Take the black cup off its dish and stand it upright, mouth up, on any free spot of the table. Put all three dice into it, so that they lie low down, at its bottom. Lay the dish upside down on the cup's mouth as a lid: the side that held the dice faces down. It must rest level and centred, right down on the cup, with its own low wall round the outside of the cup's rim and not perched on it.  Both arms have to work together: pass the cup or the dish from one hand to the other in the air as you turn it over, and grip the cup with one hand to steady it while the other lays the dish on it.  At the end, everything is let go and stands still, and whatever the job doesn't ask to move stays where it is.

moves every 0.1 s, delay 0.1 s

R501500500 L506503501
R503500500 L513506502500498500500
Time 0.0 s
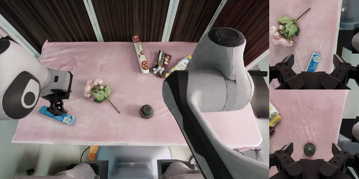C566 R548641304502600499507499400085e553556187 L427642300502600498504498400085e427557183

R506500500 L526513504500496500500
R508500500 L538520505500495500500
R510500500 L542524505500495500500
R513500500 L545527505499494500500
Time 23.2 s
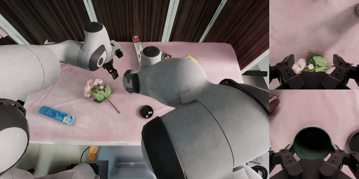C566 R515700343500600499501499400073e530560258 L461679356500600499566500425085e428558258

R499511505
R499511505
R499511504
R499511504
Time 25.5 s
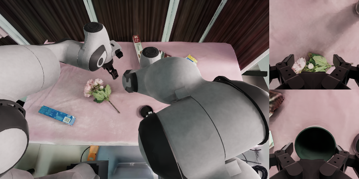C566 R514702346499600501503501400085e529561260 L461679356499600499566500425085e428558258

R518463489499499499500 L505501495
R522459490500499500500 L509503490
R527464494503497502500 L519505479500500499460
R531470497506494504500 L527507471501500499460
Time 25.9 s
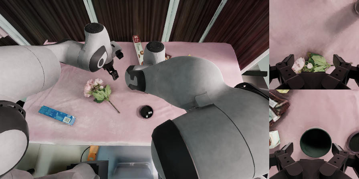C566 R518691346496600503504503400085e536557254 L462680353499600498566500425081e429557257

R532479498506493505500 L530506470501499499460
R534484501508492506500 L532506468502499498460
R533486504509491508500 L532506467502498498464
R531487507510491509500 L532507466502498498474
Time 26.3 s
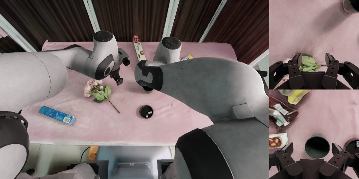C566 R527684348489599509511511401085e543553249 L471682343498600498565500424043e432556253

R532487508510490509500 L533507465502498498483
R532486509511490509500 L534507465502498497493
R531486509511490508500 L534507465501498497500
R531486509511490508500 L534507465501498497500
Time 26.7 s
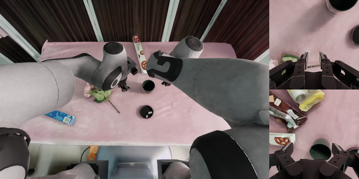C566 R535679351478596517519521404085e547552246 L479684334497600499564501424026e434554249

R531486509511490508500 L534507465501497497500
R530486509510490509500 L534507466502497497500
R529486510509490509500 L535507466502498497500
R528484512509490510500 L535506465502498497500
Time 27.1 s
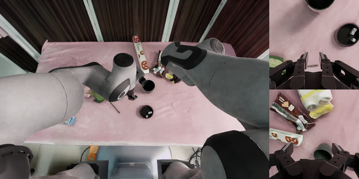C566 R544675354468591526525535410085e551552245 L488687323497600499565501424026e437553246

R527483514509489510500 L535506466501498497500
R527483515509489510500 L534506467501498497500
R526485515508490510500 L532506470501497497500
R523489514506491508500 L529506474501497497500
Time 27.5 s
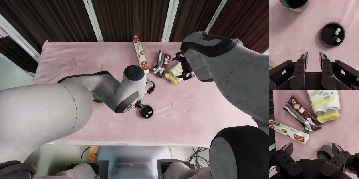C566 R553669358456584532530547417085e554552244 L497689312497600499564501424026e440553243

R520494513505492506500 L525505479501498497500
R515499511503494504500 L520507484501498497500
R511503510501495503500 L516508489501498497500
R509505508500496503500 L514509493501498497500
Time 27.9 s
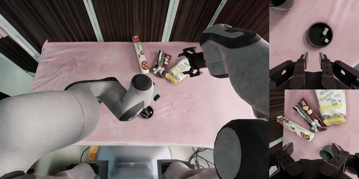C566 R559664360448578535532556423085e556552245 L504691304498600499565501424026e441553242

R508506507500496502500 L513510495
R508506506499497502500 L513510497
R507506506499498501500 L513510498
R505506505 L513512499
